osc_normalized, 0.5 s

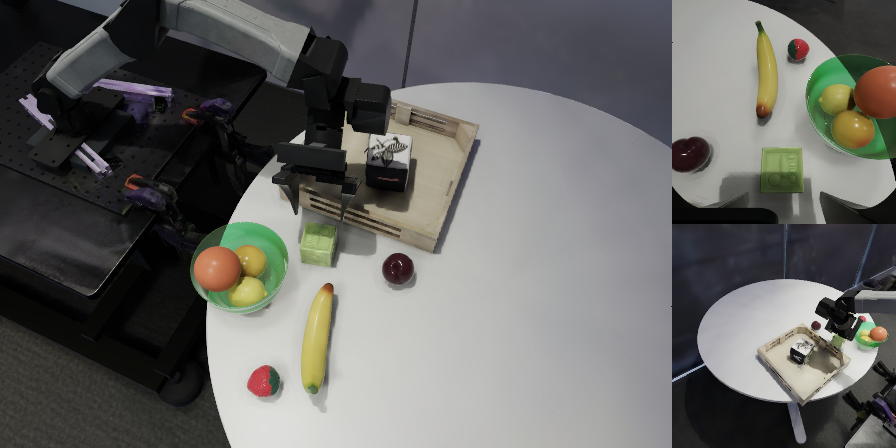R 500 4 82, 16 -66 -74, -97 -23 -1, 74. Camera 708 -401 770, -21 48 -85, 92 40 0

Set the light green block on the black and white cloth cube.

[0.032, -0.064, -0.107, 0.000, 0.000, 0.000, -1.00]
